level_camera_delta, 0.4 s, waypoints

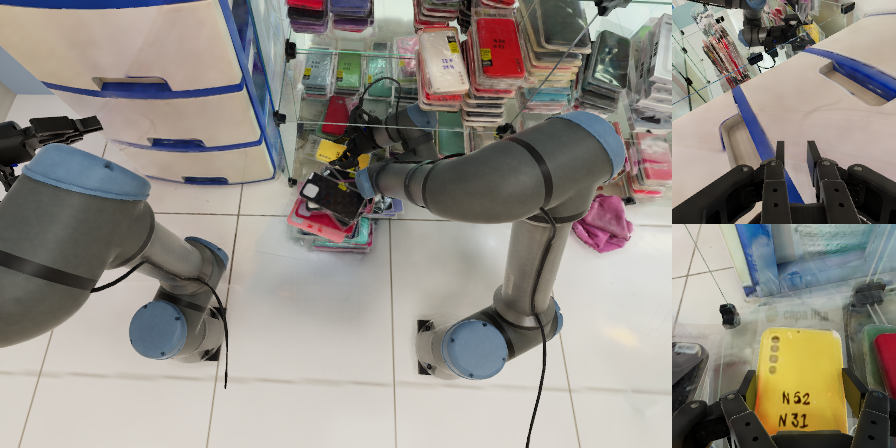R -2 903 540, -73 68 7, 17 8 98, 73. L -484 586 416, 83 26 49, -43 86 28, 22. Camera 945, 0 94 33, 100 -1 0

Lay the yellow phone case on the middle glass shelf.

R539430487540501531460 L500500500500500500501
